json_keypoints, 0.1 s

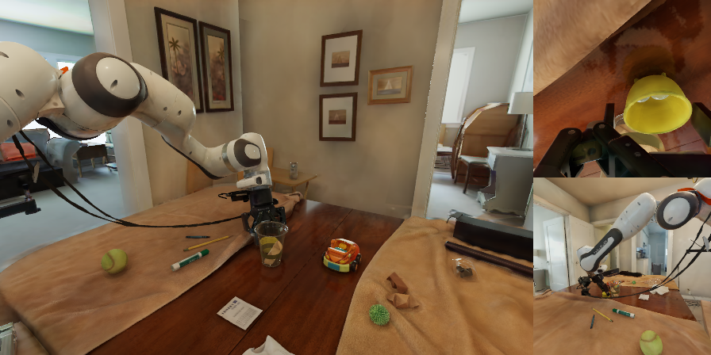R 680 104 34, -15 -41 -90, 94 -34 0, 72. Camera 192 -445 445, 64 72 -27, 75 -66 -1
{"arm": {"points": [697.9, 152.4, 142.4, 637.2, 119.2, 34.1, 723.5, 88.2, 34.1]}}

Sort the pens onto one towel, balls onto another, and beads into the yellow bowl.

{"arm": {"points": [698.7, 151.4, 140.6, 638.6, 118.5, 31.9, 724.9, 87.5, 32.3]}}
